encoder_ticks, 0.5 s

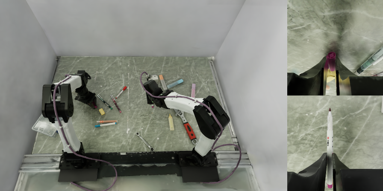R joints 41 100 60 -12 20 22, 343 -69 76, 67 12 -74, 19 -98 1, 9. L joints 1 114 72 -50 0 -60, 327 280 15, -1 -1 -100, 88 -48 -1, 12. Camera -179 18 968, 52 -4 -85, -3 -100 3
2511,3188,2732,1909,2277,2302,9,2061,3340,2866,1478,2044,1361,12

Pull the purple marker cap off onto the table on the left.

2509,3221,2664,2006,2348,2383,0,2060,3340,2870,1477,2044,1358,0
